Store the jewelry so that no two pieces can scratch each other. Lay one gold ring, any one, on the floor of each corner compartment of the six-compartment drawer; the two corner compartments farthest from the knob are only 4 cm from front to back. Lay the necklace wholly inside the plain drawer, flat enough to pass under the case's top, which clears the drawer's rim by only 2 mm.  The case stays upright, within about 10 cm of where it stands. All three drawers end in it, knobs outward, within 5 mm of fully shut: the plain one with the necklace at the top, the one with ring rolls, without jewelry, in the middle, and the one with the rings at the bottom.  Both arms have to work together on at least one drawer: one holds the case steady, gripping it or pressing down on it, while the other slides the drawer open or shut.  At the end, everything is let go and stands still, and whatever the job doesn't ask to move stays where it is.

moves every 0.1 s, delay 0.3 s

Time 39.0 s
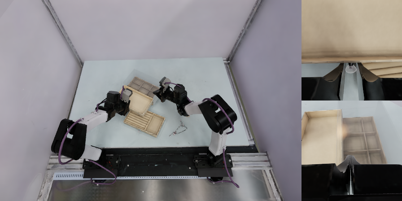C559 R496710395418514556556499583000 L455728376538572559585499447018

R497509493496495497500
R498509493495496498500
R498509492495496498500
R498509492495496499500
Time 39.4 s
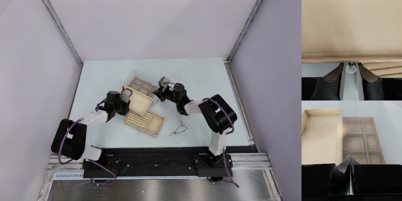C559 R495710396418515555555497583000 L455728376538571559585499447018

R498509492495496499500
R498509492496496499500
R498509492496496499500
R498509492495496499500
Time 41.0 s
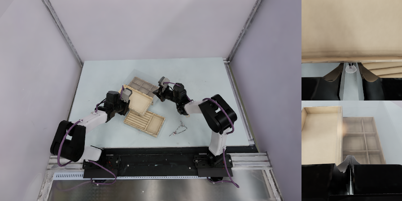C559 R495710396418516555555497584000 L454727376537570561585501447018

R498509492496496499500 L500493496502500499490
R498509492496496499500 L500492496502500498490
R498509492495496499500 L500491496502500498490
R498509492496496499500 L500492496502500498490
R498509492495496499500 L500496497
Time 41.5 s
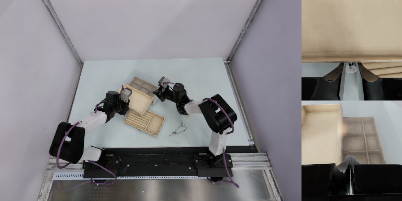C559 R495710396418516555555497584000 L454725376538568562585501447018

R498509492495496499500 L500500497
R498509492495496499500 L500503497
R498509492495496499500 L500503497
R498509492496496499500 L500503497
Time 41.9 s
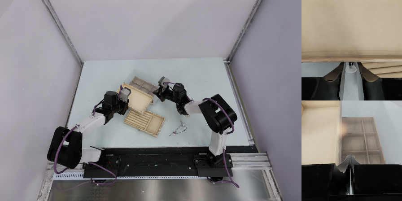C559 R495710396418516555555497584000 L454721376538565565585502448018

R498509492495496499500 L500503497
R498509492495496499500 L500503497
R498509492495496499500 L500503497
R498509492496496499500 L501503497
R498509492495496499500 L501502497
R498509492496496499500 L501502498
R498509492495496499500 L500502498
R498509492495496499500 L500502498
R498509492495496499500 L501501498
R498509492495496499500 L501501498
R498509492495496499500
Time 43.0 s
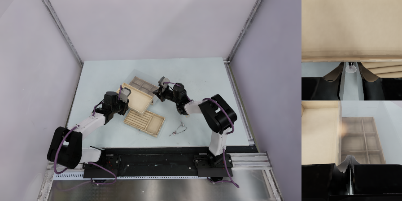C559 R495710396418516555555497584000 L454722376539566565585502448018

R498509492495496499500
R498509492495496499500 L499499498498500501490
R498509492495496499500 L499496497
R498509492495496499500 L499496498
R498509492495496499500 L500495499
R498509492496496499500 L501495501
R498509492495496499500 L501495503501500500490
R498509492495496499500 L501494504
R498509492495496499500 L501494504503500499490
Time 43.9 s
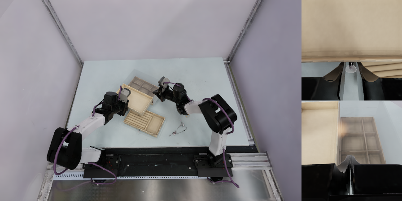C559 R495710396418516555555497584000 L454722374538567564586501448018

R498509492496496499500 L501494504
R498509492495496499500 L501495504
R498509492495496499500 L501495503
R498509492495496499500 L501496503
R498509492496496499500 L501496503
R498509492495496499500 L501497503
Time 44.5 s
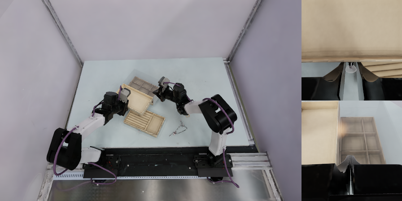C559 R495710396418516555555497584000 L454722374538567564586501448018

R498509492495496499500 L501498503
R498509492495496499500 L501498503
R498509492496496499500 L500499502
R498509492495496499500
R498509492495496499500
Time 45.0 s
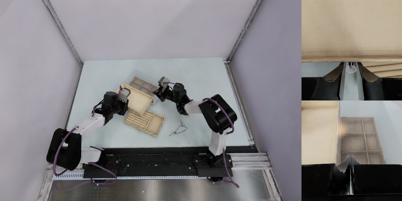C559 R495710396418516555555497584000 L454721375539566565585501448018

R498509492495496499500
R498509492496496499500
R498509492495496499500 L501499501
R498509492495496499500 L501498502
R498509492496496499500 L501499502
R498509492495496499500 L500499502
R498509492495496499500 L501499504
R498509492495496499500 L502499505
R498509492495496499500 L504499507
R498509492496496499500 L505499509
R498509492495496499500 L504498508
R498509492495496499500 L503498506
R498509492495496499500 L502497505
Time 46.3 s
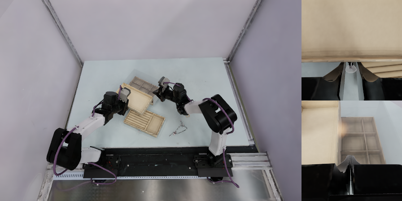C559 R495710396418516555555497584000 L454721375539565565585501448018

R498509492496496499500 L502498504
R498509492495496499500 L502498504
R498509492495496499500 L502498504
R498509492495496499500 L502498504
R498509492495496499500 L501498502
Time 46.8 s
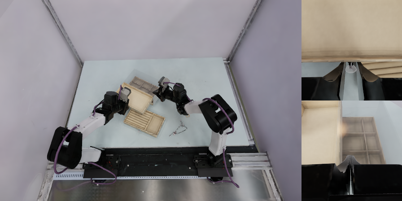C559 R495710396418516555555497584000 L455721376539565566585502448018

R498509492495496499500
R498509492496496499500
R498509492495496499500
R498509492495496499500
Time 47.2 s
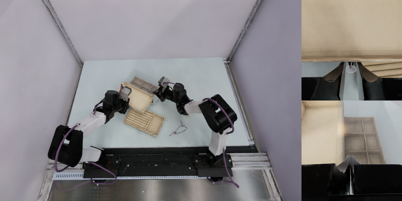C559 R495710396418516555555497584000 L455721377539565565585502448018

R498509492495496499500
R497507493496496500500 L504499507
R496505493497496500500 L508498514501500499490
R496485494502496505500 L509500516
R496465496507495510500 L508501513503500499490
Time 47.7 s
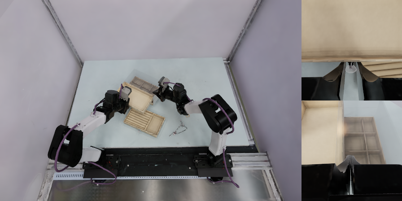C559 R495710396418516555555497584000 L456721377539565565585501448018

R497451497510495513500 L505502507
R497438498513496515500 L502503503502500500490
R497441498513496514500 L501502502501501500523
R496444499513496513500 L501502501501501499523
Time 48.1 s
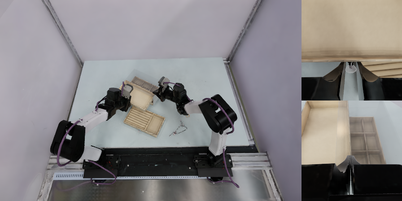C559 R495710396418516555555497584000 L458721381539565565586501448018

R495444500514495512500 L494498488503501498521
R494444500514495512500 L487496473505501497500
R496451500513496509500 L482491463507502494500
R497457501513496507500 L479493457506503493500
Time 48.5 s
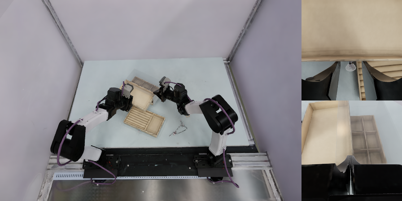C559 R496710395418516555556499583000 L458720381539564566586501448038

R507472485511496494500 L480502467502502495500
R516487469509496482500 L483513475499501498500
R523494455509495475514 L489524480495501501500
R524501452507494472509 L490530483492500503500
